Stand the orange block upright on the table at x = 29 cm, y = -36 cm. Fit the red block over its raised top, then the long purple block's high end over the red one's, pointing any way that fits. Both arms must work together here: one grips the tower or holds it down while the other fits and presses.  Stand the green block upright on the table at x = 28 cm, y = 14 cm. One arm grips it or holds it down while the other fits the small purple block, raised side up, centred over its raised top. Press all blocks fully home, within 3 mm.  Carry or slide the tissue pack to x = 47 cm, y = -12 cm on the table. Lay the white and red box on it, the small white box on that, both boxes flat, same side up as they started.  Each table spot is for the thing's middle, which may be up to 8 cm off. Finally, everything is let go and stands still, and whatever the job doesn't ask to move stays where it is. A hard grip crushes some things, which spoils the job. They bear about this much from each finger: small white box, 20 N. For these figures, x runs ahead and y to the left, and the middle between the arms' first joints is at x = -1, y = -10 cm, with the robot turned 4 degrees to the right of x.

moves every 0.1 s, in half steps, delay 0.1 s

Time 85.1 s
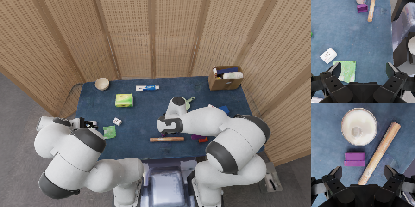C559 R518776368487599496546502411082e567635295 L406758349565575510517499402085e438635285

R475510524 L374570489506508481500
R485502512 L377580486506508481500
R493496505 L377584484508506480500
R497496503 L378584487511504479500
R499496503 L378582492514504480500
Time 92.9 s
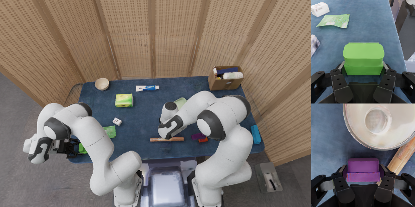C559 R513796370491599495546500411060e565644324 L370799339578562512514500401061e403674336

hold
hold
hold
hold
R497488503 L502470499
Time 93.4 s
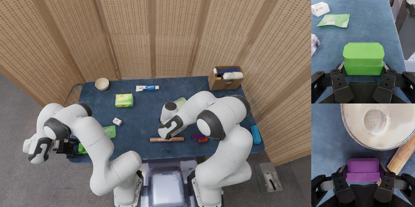C559 R513797370491599495545500411060e565644323 L369799339578562512515500401061e403674335

R493476505 L502442499
R485468510 L524426506499502498490
R475462513 L547416512500502500490
R452468526498498501490 L601432525501506502490
R431478538 L650452532501510502490
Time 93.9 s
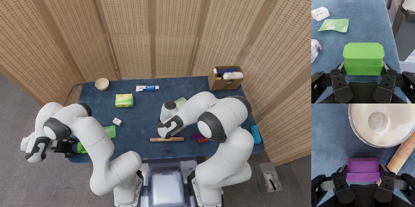C559 R512793372492600497546501411060e564643321 L370794339579561509512499401061e405671335

R415488548 L689472533501512502490
R407498554495498504490 L705486531501512504490
R411514554493498505490 L707490528503512503490
R418528554493498505490 L704490527504510505490
R434544546492500503490 L698488529506508504490
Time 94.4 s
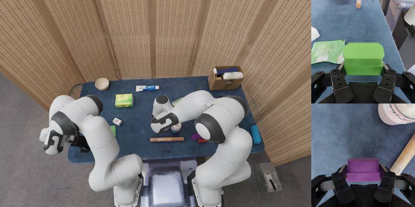C559 R498787379491600498547502412060e562644322 L402792345580560498500497400061e422658335

R448552538492500503490 L693486533506506504490
R463554527492500503490 L690486534508504504490
R473550519494500502490 L683488533508504504490
R480546516 L662494528507502502490
R481540513 L642500522505500502490
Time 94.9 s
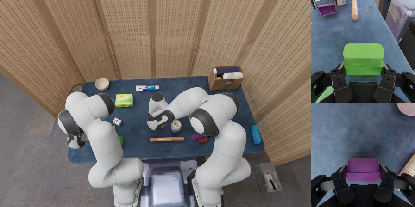C559 R494792383491599496547500411060e559649329 L434792352579561491491498400061e435650331

R481534513 L603508513505496502490
R481528513 L575516506505492502490e519488487
R481524513 L546516502505492502490
R483522513 L527516498505490502490
R483522513 L516518498505490502490
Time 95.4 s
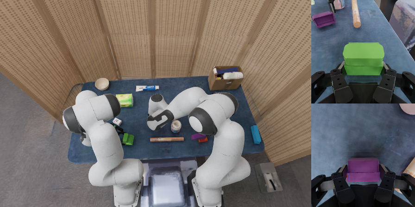C559 R493794383491600495547500412061e558650331 L447795354578561490489498401061e439648331

R485522512 L511520496505492502490
R488518509499500503525 L511526494504492500490
R493512505499500503525 L511530494504494500490
R499504503498500501525 L511526494504496500490
R502496499500500500519 L509522495504496500490
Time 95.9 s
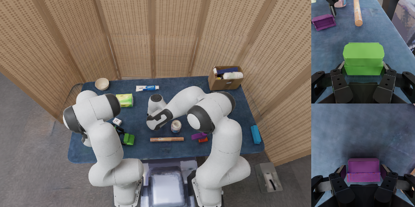C559 R491797384490599494546500411073e558653334 L447797354578561491491498400061e439649332

R502490499493500515506 L508516497504496500490
R500486496485498529500 L507514502507496502490
R500486494476498545500 L505512502507496502490
R504490492473498553500 L505512502507496502490
R505498492471500555500 L506510498
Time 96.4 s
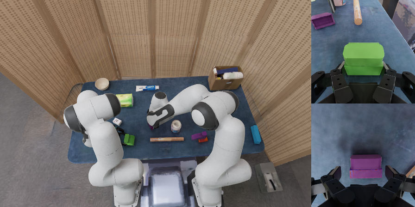C559 R490795385478597488546500411085e564654338 L447798354578562492491498400061e439650333

R500504487472500557500 L506508493
R489510483470498558500 L505504492
R483510477470498558500 L504502494
R477508479471498555500 L502502495
R475502484474498550500 L502502495
